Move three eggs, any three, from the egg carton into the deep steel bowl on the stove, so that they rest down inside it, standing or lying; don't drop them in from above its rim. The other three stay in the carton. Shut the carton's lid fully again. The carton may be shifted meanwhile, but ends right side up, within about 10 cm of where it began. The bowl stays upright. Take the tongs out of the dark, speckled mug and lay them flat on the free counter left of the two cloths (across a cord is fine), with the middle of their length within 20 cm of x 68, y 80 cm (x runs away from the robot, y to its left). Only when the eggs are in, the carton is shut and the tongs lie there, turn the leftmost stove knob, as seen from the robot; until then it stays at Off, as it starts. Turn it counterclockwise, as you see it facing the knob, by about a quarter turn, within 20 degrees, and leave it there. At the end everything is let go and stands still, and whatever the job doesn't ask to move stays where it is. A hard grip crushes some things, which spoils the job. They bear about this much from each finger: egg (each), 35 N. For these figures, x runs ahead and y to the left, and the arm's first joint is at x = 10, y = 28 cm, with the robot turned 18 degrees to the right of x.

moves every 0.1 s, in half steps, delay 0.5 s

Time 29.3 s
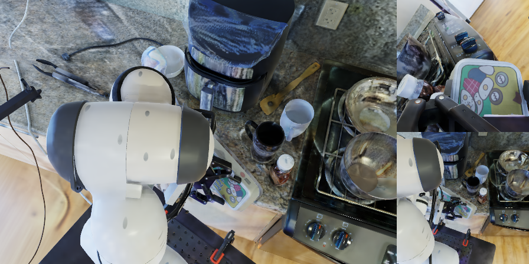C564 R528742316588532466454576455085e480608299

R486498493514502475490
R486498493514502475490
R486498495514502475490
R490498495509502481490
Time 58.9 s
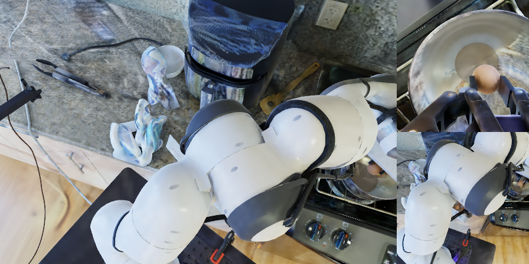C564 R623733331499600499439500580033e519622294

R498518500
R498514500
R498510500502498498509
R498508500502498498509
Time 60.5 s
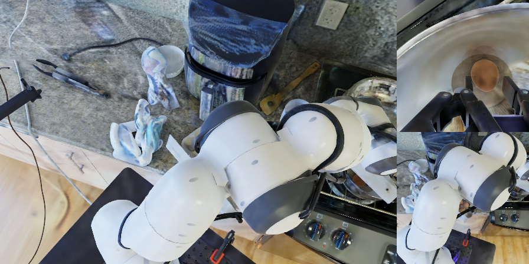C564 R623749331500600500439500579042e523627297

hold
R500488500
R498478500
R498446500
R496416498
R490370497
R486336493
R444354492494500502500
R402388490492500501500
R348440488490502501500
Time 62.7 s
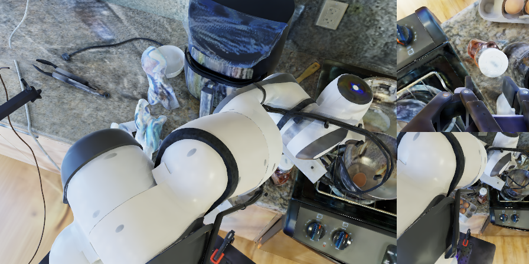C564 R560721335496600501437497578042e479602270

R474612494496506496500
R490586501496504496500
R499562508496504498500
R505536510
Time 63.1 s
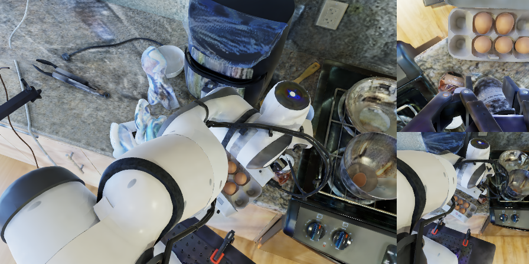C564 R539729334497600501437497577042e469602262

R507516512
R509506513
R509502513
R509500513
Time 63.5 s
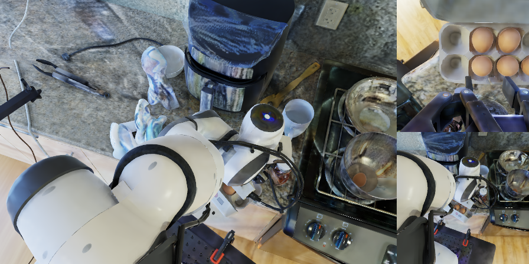C564 R534744332498600501437498578042e473602266

R509500513
R509502511
R510502507
R510502505
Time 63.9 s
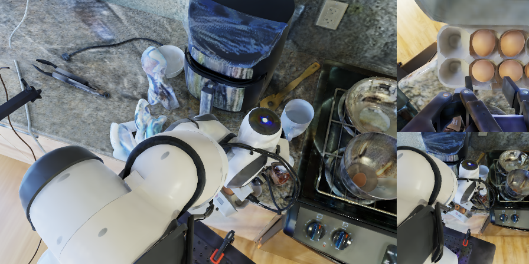C564 R534745332498600501437498578042e474602268

R506502500
hold
hold
hold
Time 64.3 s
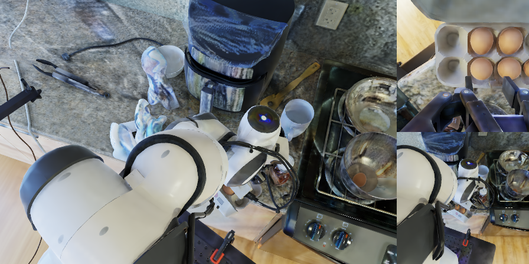C564 R534745333499600501439499579042e475602269

hold
hold
hold
hold
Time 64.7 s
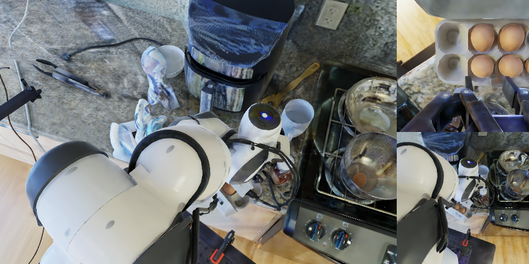C564 R535745334499600500439500579042e476602270

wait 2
R498508500
R496520500
R496536500500500498500
R496546500
R496550500
R496548500
R496540502
R496536502
R498526502
R498524502
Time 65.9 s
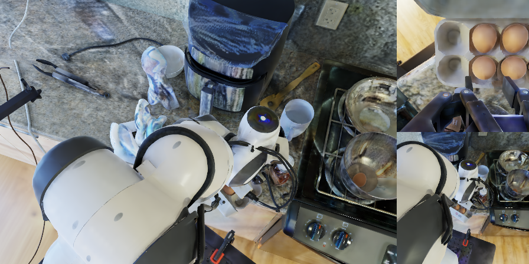C564 R535749334500600500438500579042e478602273

R498524502
R498522502
R498520502
R498518502
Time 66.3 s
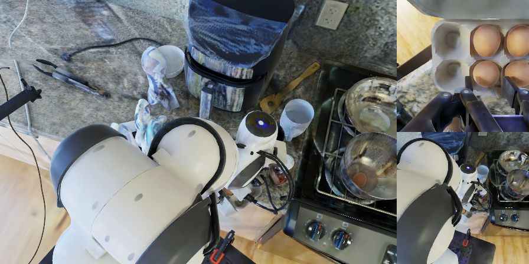C564 R535754334500600500438500579042e482603276

R498514502
R498510502
R498508502
R498506502
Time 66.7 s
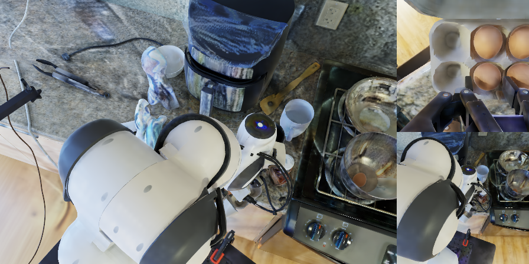C564 R535756334500600500438500579042e483603278

R498506502
R498504502
hold
hold
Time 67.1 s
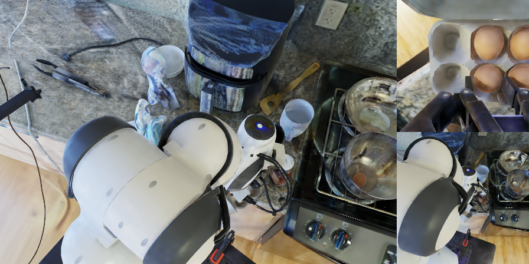C564 R535757334500600500438500579042e484604279

hold
hold
R498500502500502500492
R498500504500502500492
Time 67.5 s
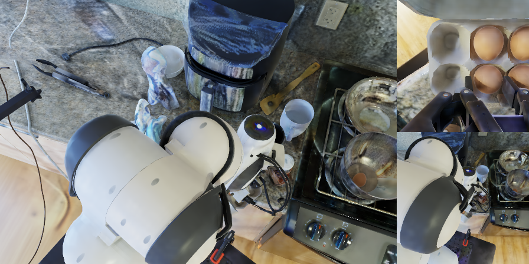C564 R535758334500600500439500579042e485604280

R500500502500500500495
hold
hold
hold
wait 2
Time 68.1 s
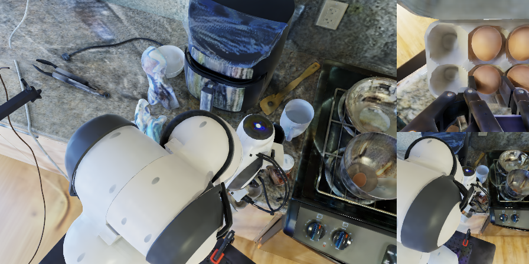C564 R534758334500600500439500579035e485604280

R502490500
R502482500
R504458500
R504432500
R508392499
R512360497
R520326493
R525304490
R547316487
R565334484
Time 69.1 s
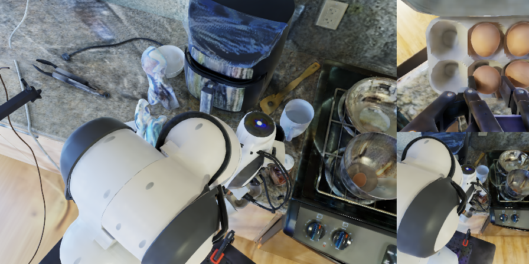C564 R535753335500600500439500580035e481603276

R603386487
R635428491498496504500
R665468495498496506500
R684494502495496508500
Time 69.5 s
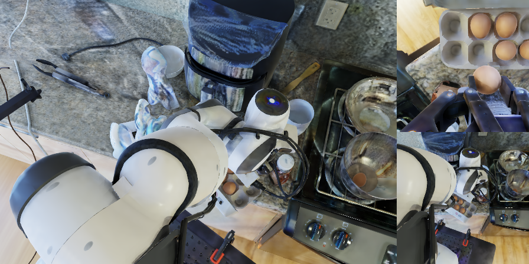C564 R541725337501600500441501580035e471602264

R696506507493494508500
R700510513493494510500
R701508519495494510500
R699506523497496510500
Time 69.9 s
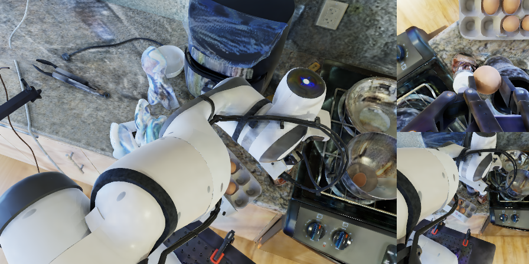C564 R557712335504600503441500581035e471602262

R697504525499496510500
R693502527501494510500
R669500527503494510500
R648500528503494508500
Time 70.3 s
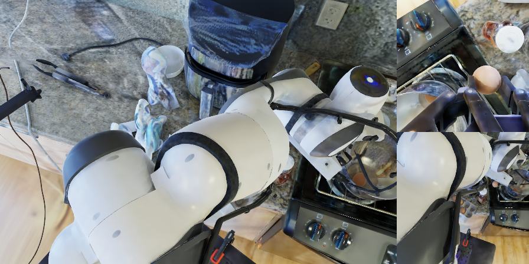C564 R586713334504600500441503581035e488604275

R608498527503494508500
R575494525503494508500
R540492525505494508500
R519488521506494506500
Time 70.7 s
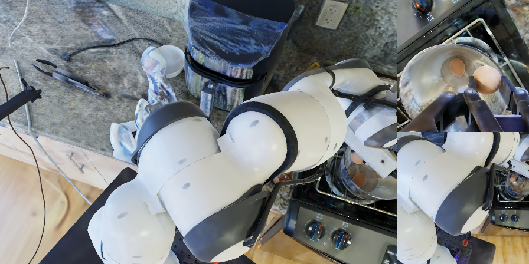C564 R613714334503600498441503581035e505612288

R503486518508494507500
R495486514508494507500
R491488511508494507500
R491488511508496507500
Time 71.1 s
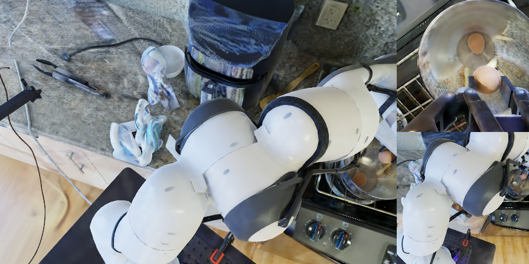C564 R628715336503600497441504581035e517620294

R493490510506496506500
R498494506
R500498502
hold
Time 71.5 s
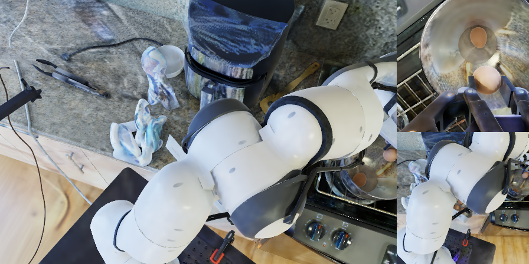C564 R629715337502600498441503580035e519622295

R500504500
hold
hold
hold
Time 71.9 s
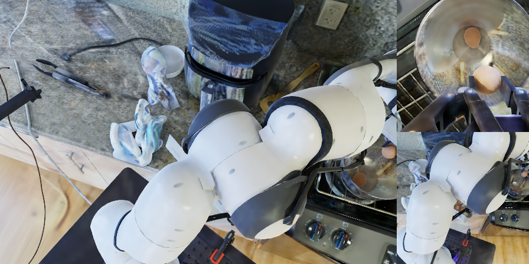C564 R628713338499600500439500579035e519622295

hold
hold
R500510502
R502522504
